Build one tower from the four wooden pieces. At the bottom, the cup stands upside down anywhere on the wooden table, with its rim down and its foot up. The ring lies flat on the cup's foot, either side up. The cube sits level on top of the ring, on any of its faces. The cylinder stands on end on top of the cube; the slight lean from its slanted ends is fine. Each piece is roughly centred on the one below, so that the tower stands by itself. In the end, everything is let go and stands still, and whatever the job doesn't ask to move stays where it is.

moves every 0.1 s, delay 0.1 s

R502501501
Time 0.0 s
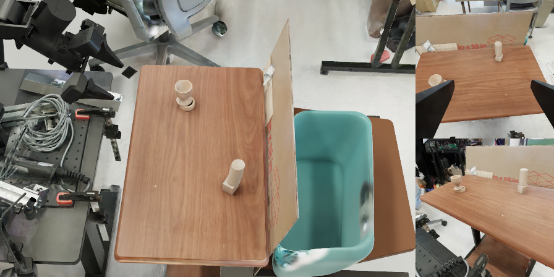C554 R453730454578562490488499401086

R509505504500498499500
R517511508500497499500
R525517513500495499500
R529523519500494498500
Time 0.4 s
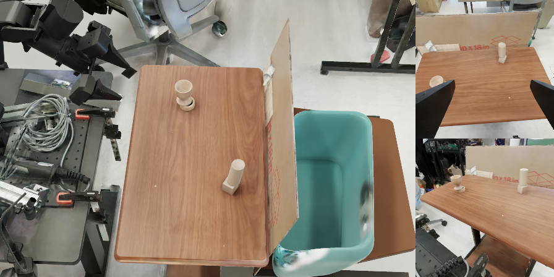C554 R461736458579561494493500400086

R532528523499493497500
R533532527500492497500
R532535531500492497500
R529539534500492497500
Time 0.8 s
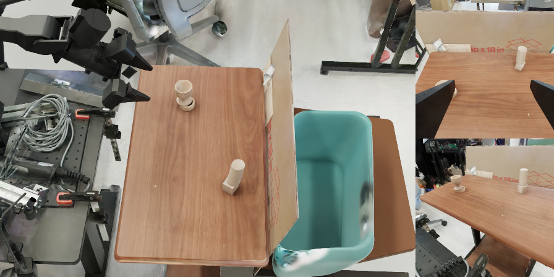C554 R472747467581558502502500400086

R524541537500491497500
R519540538500491496500
R514540537500491497500
R508538536500491497500
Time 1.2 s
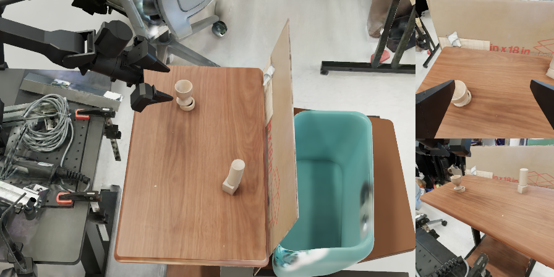C554 R481766484583554514517500401086

R504534532501492497500
R501529528501493498500
R499524522500495498500
R498517516500496498500
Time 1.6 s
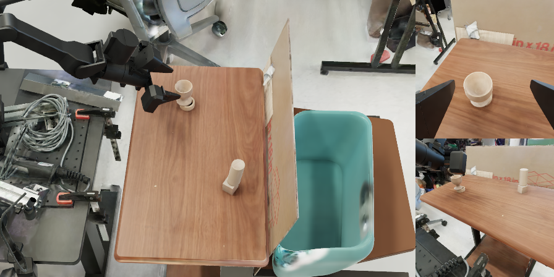C554 R481776494583552521525500403086

R498510510
R499504504
hold
hold
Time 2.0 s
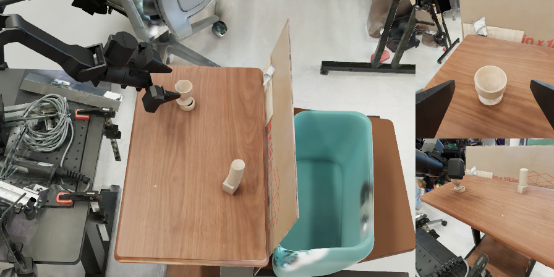C554 R480778497583551523527500404086

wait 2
R501501499
R504503501501500498500
R509506503502500495500
R512509504502500492500
R513510504502500491500
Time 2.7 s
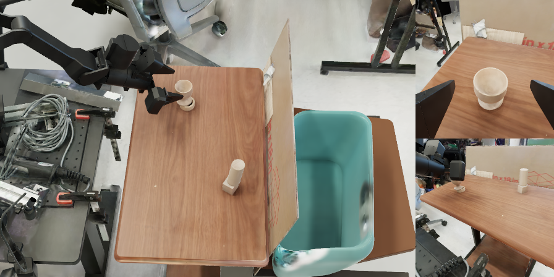C554 R484781498587544524527500404086

R511512504503500490500
R509511503503500489500
R506511503503500489500
R505509502503500490500
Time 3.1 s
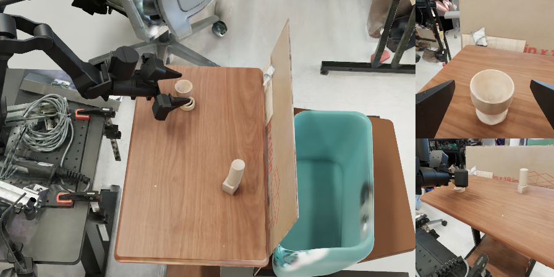C554 R488786499592530525527500404086

R502507501503500492500
R501505500502500493500
R499504500501500496500
hold
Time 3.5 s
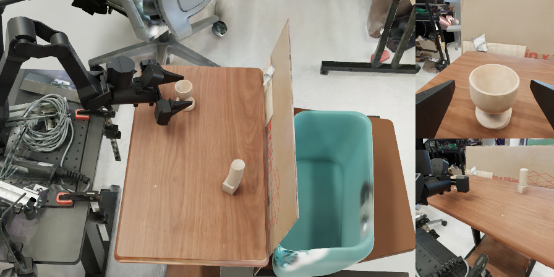C554 R488788499594522526527500404086

hold
hold
hold
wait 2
R500500500500500500460
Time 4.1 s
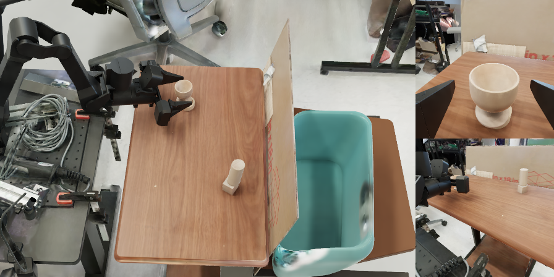C554 R488788499594522526527500404079

R501499500500500500460
R500500501500500500467
R500499500500500500488
R500500500500500500495
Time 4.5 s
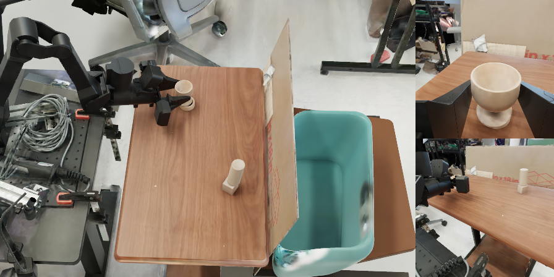C554 R488788499594522526526500404045

R500500500500500500495
R500495500500500500495
R500491500500500500505
R500488500
R500488500
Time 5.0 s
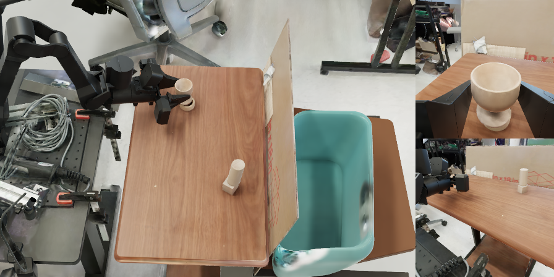C554 R488785499594522526526500404045

R500493500
R501497500
hold
hold
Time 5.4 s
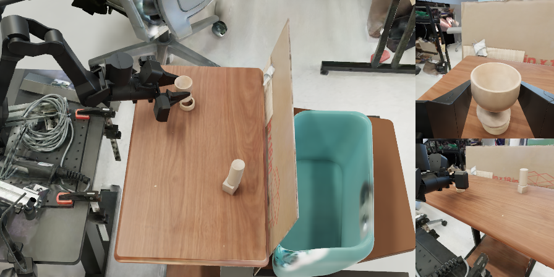C554 R488783499594523526526500404045

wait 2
R499495498499500507500
R498493496497501515500
R496497492496502519500
R493504489495502520500
R493506489496501520500
